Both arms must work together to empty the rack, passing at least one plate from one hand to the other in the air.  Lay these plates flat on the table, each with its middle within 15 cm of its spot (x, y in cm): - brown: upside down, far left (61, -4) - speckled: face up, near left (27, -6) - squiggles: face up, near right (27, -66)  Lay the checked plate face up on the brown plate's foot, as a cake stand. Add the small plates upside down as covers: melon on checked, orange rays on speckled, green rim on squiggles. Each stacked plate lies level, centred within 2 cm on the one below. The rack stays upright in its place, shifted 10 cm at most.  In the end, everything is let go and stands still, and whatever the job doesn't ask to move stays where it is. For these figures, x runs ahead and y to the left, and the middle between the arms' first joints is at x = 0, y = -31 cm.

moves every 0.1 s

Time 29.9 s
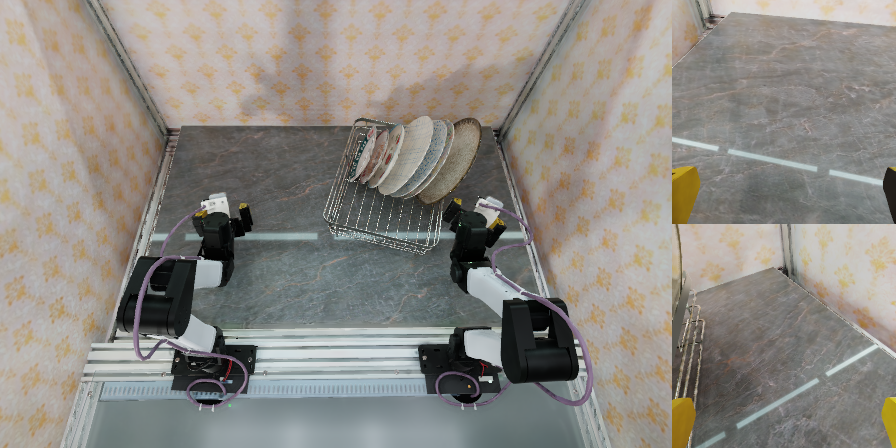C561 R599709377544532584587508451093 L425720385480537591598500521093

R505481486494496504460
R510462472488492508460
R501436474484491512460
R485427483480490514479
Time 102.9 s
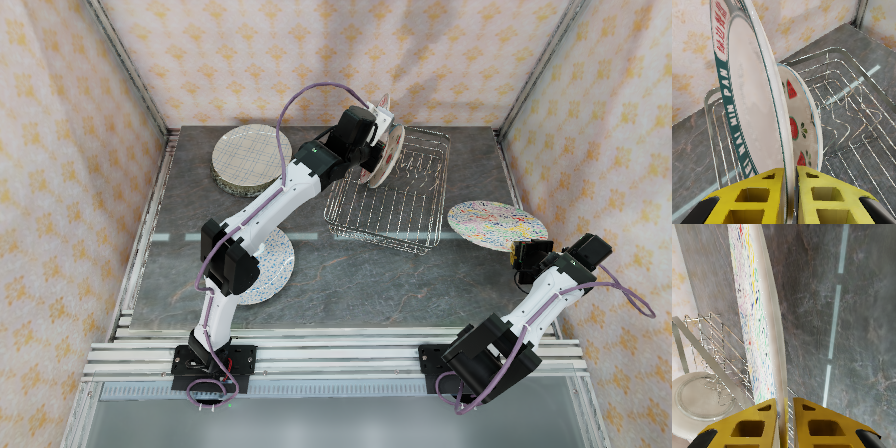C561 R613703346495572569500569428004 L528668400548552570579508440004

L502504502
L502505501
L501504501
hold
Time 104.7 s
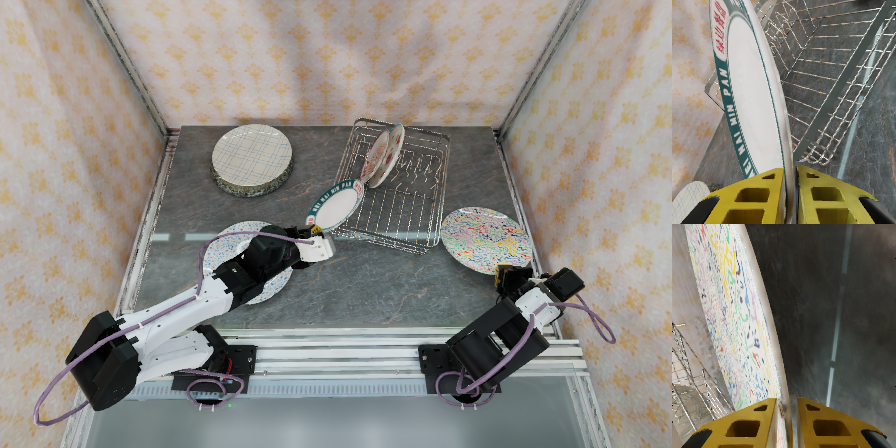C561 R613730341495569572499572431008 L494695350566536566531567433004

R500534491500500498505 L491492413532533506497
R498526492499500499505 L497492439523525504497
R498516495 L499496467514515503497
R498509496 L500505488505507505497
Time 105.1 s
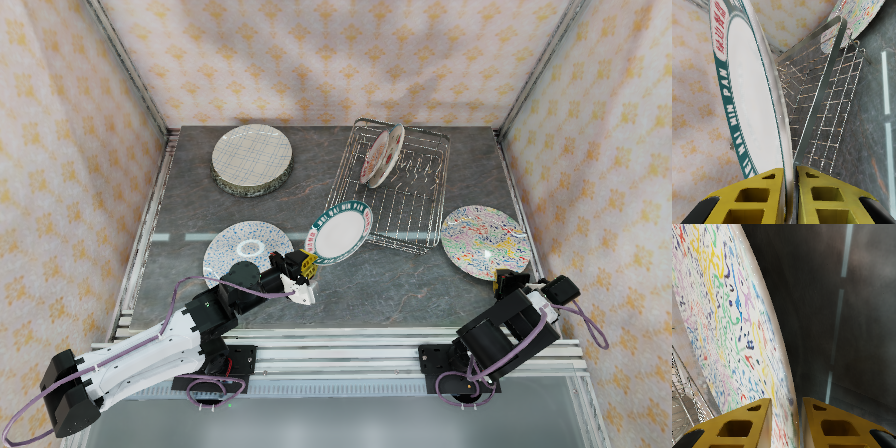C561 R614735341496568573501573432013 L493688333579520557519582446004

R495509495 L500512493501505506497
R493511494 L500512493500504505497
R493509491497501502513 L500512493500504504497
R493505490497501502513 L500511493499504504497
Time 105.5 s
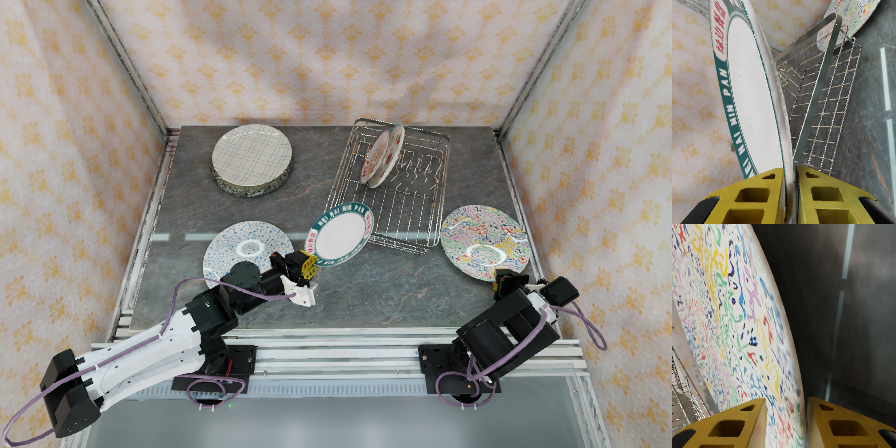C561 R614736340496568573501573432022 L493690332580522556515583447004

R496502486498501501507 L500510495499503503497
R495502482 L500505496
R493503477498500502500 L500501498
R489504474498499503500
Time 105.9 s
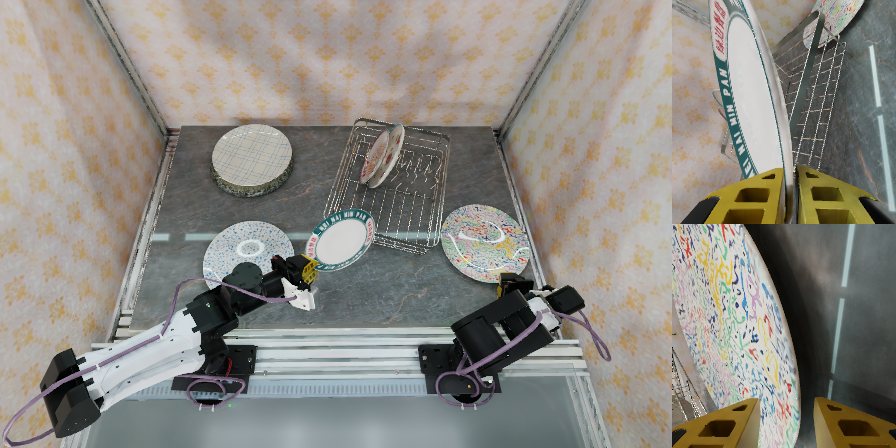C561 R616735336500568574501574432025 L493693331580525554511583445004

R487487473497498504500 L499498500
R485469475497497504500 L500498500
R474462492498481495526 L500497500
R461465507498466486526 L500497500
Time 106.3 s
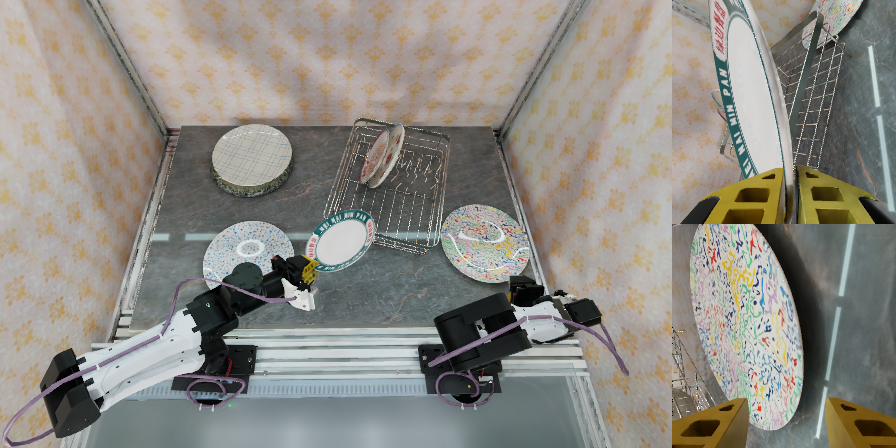C561 R617726331502567574512573433043 L493693331580525554511583445004

R446476516496454482514 L499497501
R444479517495451480500 L499497501
R452478515496452476500 L500498501
R459478513496454472500
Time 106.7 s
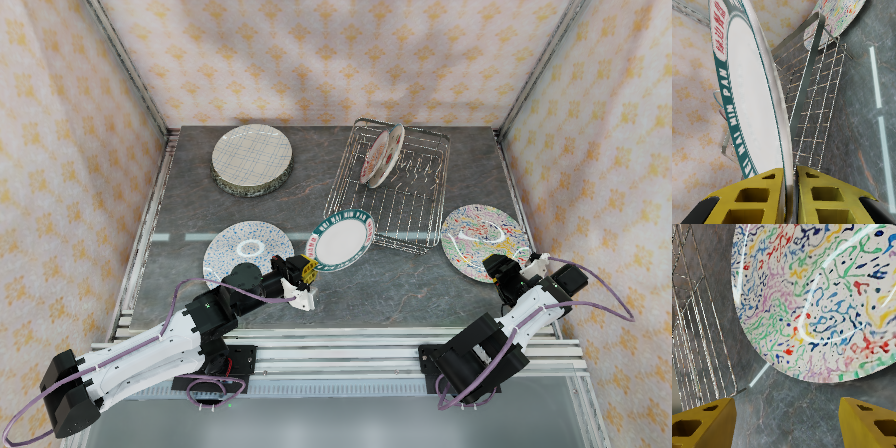C561 R601717340479568570559566454050 L493692331581524554512583445004

R462480511495454470500
R464481511495455468500
R467481510495456467500
R470484510495456467500
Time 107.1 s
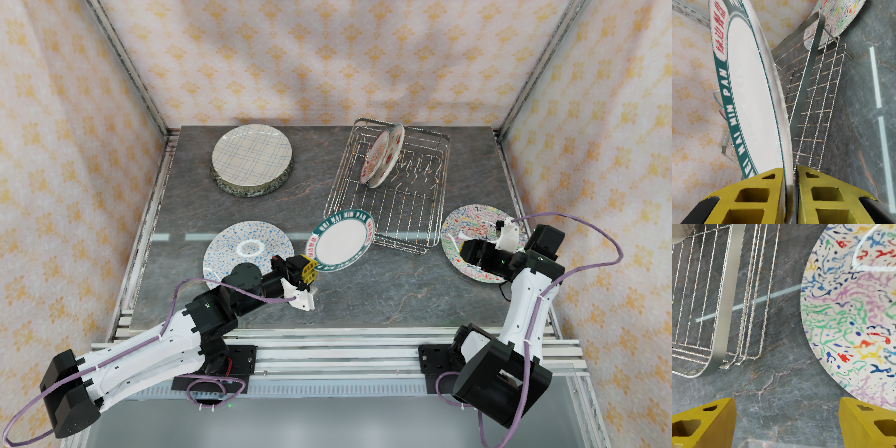C561 R587708348468574559591542497050 L493692331581524554512583445004

R473486509494457466500
R475486509495457465500
R475483502498457465500
R476480495500456465500
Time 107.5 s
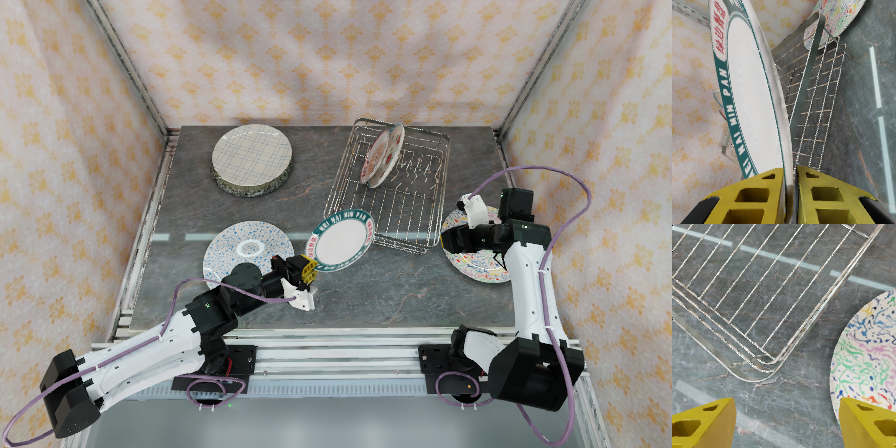C561 R574700354466582546589512544050 L493692331581524554512583445004

R474477480504455466500
R472474470506454468500
R470473462508454469500
R469468460511453470500
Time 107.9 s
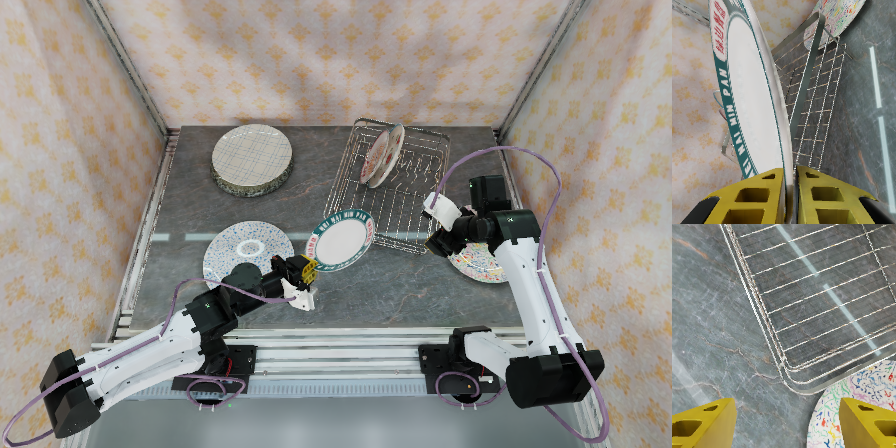C561 R560690349467586539555484582050 L493692331581524554512583445004

R469465461514453471500
R470466463515454471500
R470470466517456471500
R471472469518456471500
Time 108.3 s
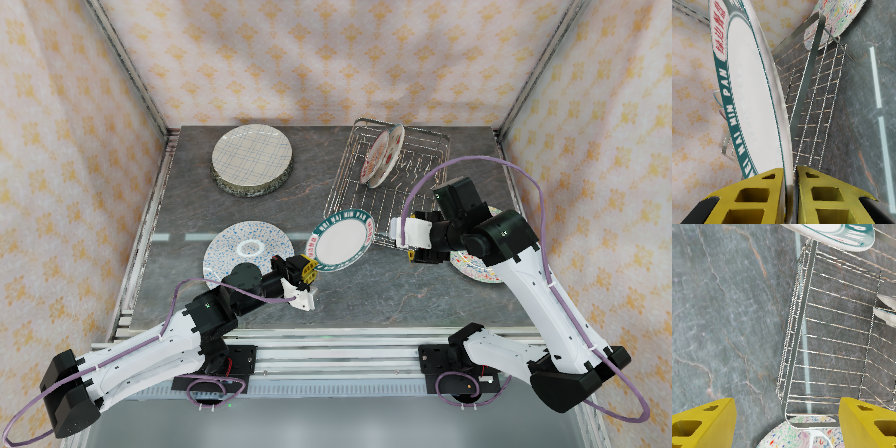C561 R542677338462585538499459591050 L493692331581524554512583445004

R470476474520458471500
R470478478521458471500
R468481481524458473500
R467481485527458475500
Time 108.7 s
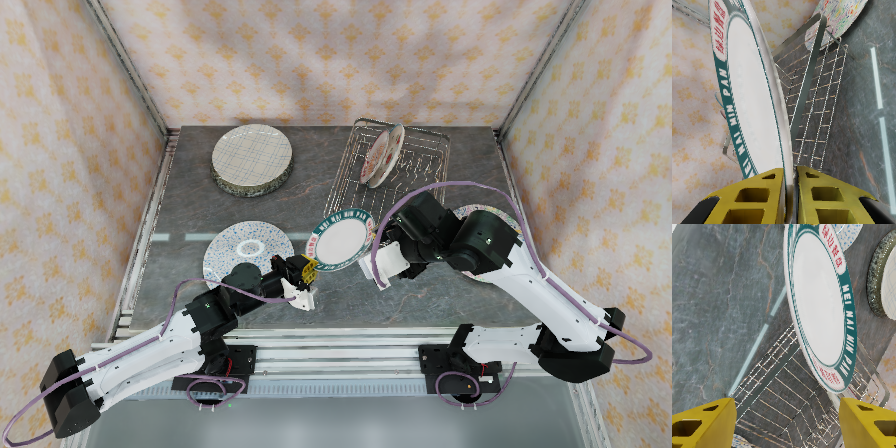C561 R525669329459584535447446566050 L493692331581524554512583446004

R484489494521473481500
R500495502514487486500
R512499507509498490500
R513498507506502493500
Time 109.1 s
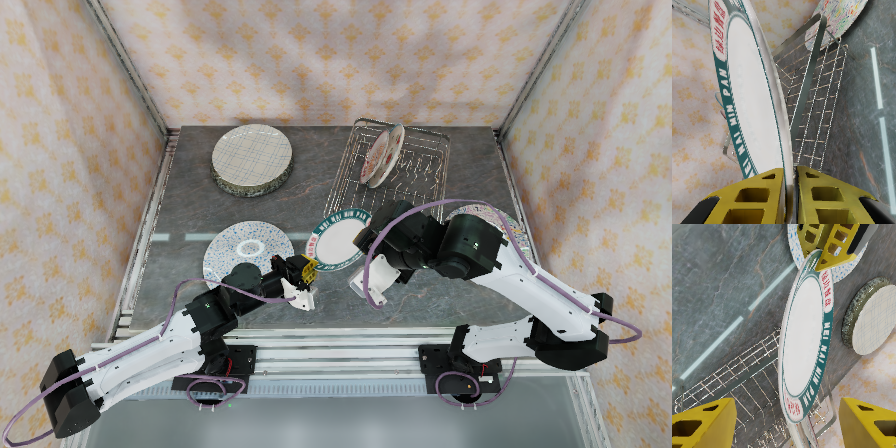C561 R520667326458583536431445547050 L493692331581524554512583446004

R512499506505503494500
R512499506504504494500
R511499504503503495500
R508500503502503496500
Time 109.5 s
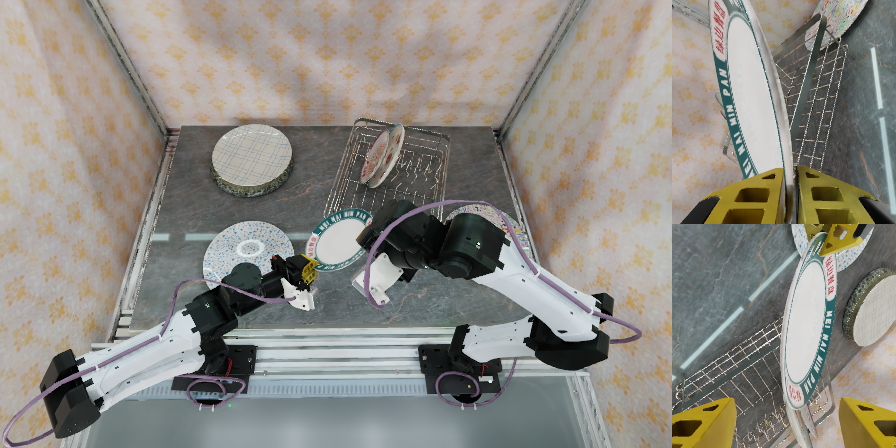C561 R522667327462583540430446546050 L493692331581524554512583446004

R505501502501502498500
R502502501
hold
hold
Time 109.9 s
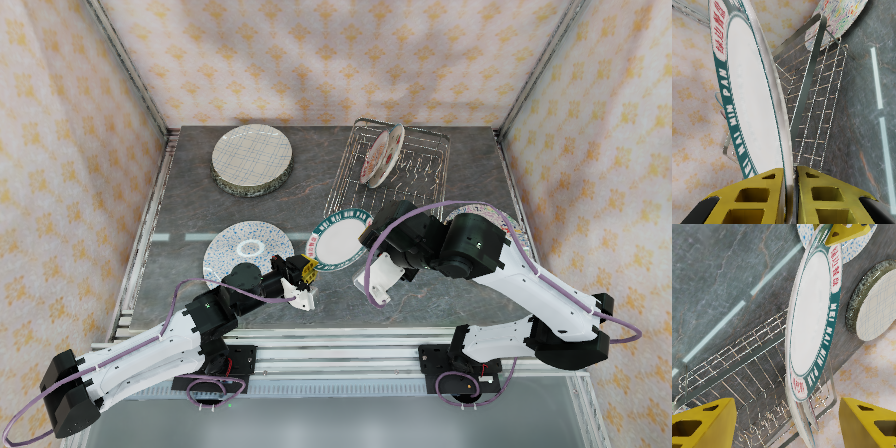C561 R523667328464584541429447546050 L493692331581524554512583446004

hold
R496508503
R492516507500501500500
R489522510
R485523513502501502500
R484520516503501503500
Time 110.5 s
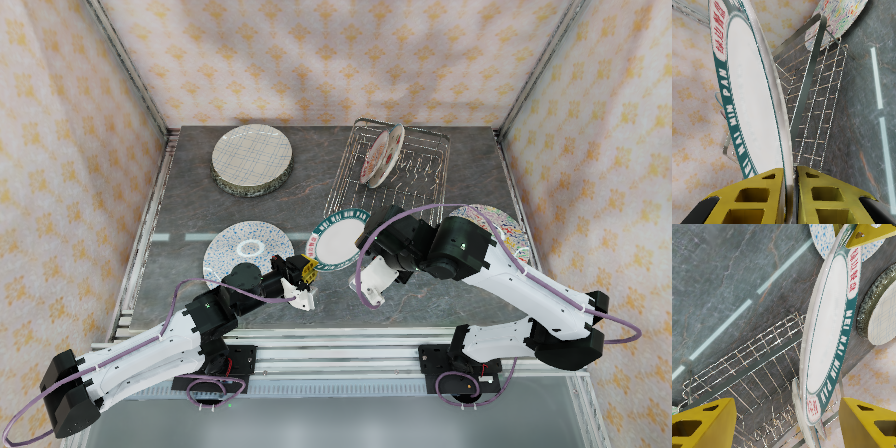C561 R522674329467585540428450548050 L493692331581524554512583446004

R483519516503501504500
R484514516503500504500
R485512514502500504500
R487508511502499504486
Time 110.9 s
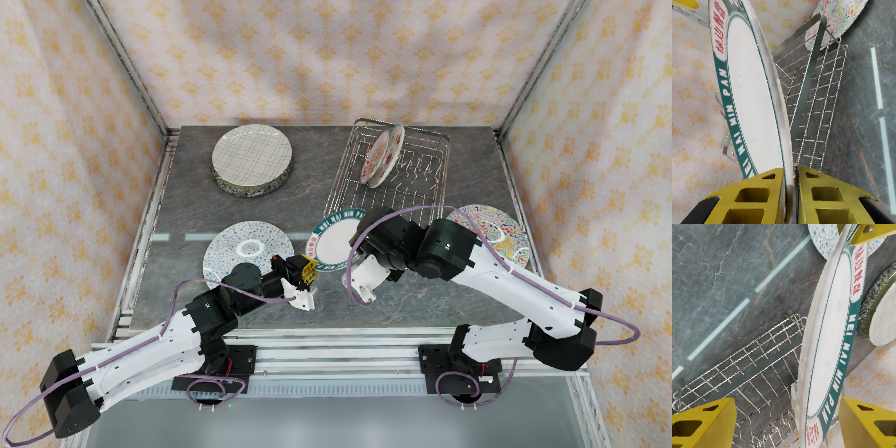C561 R519679332467585542429448548047 L493692331581524554512583446004

R489507508502499503486
R492505506501499503476
R493504505501499502483
R494503504501499502491
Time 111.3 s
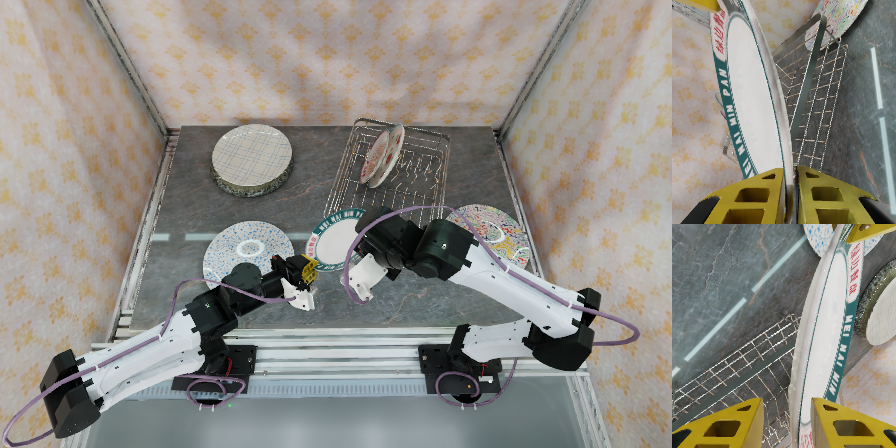C561 R518679333466584543430447548021 L493692331581524554512583446004

R495503503
R495504503
R495504503
R496502502500499501478
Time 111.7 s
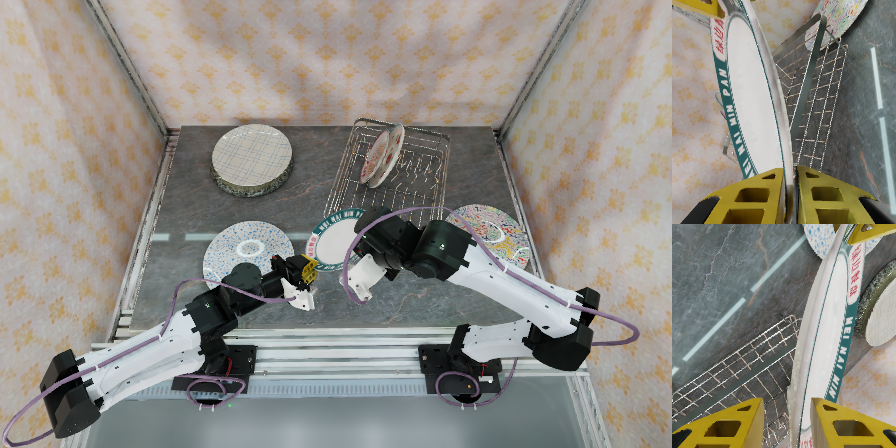C561 R518680334466583543430447547014 L493692331581524554512583446004

R496500502500500502479
R498500500500500501493
hold
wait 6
L500500500499500500526
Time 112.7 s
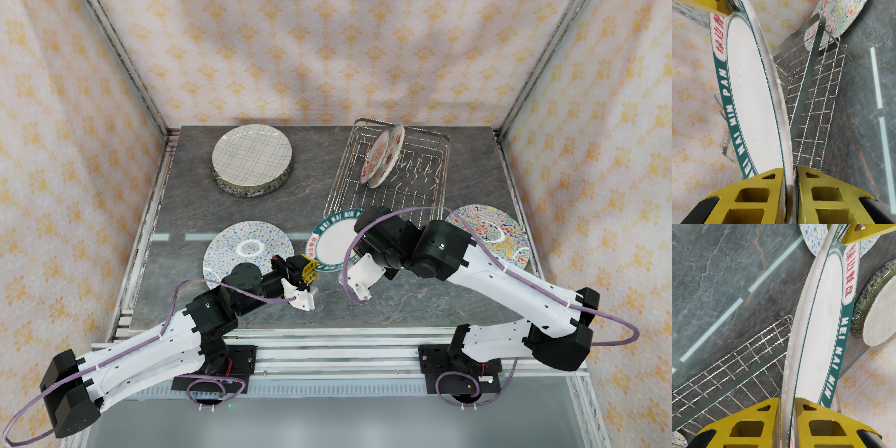C561 R517680334465583543430446546004 L493692331581524554512583446007

L500500500500500500526
L500500500499500500519
R498495501 L499503499
R498494501 L499505499
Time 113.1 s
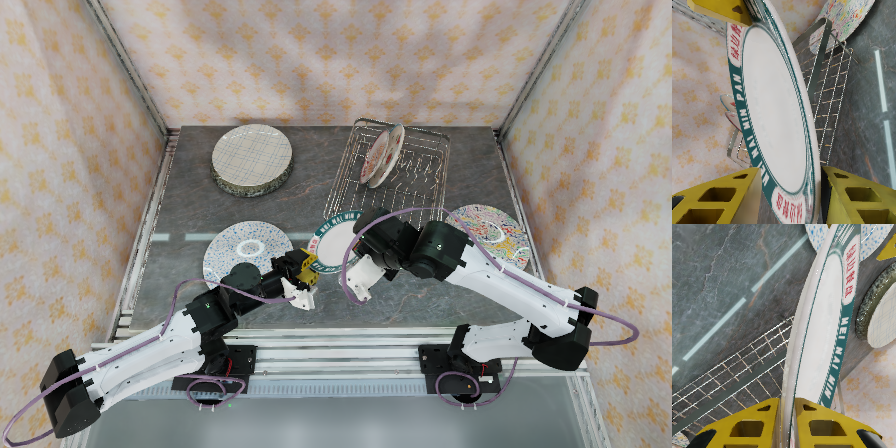C561 R518681334466584543429448547004 L493691331581522554513584447029

R498494501 L499505499
R498495501 L493504495
R498495500 L487502491
R498495501 L470497480
R499495501 L457495471498500503500
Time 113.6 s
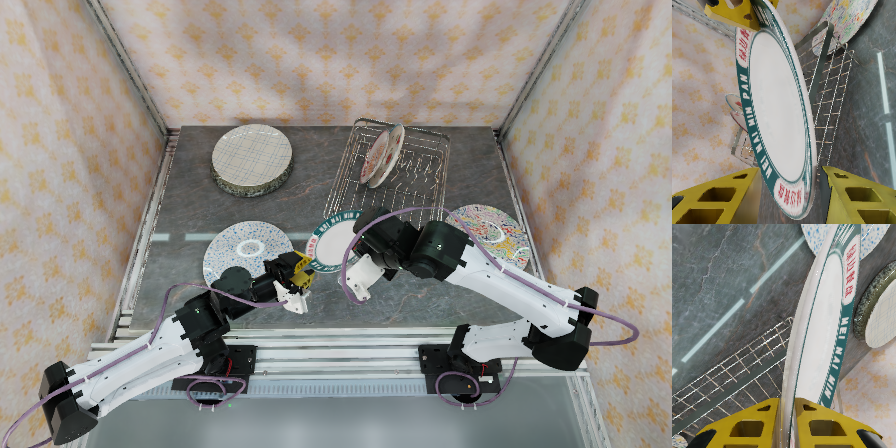C561 R517681334465583543430447547004 L488687328582518555516584448029

R512495510497510509496 L465501477497500504500
R524495519494520518496 L481512487495500507500
R532492527492528526496 L495524495493501510500
R533489525492530530496 L498522497494501509500
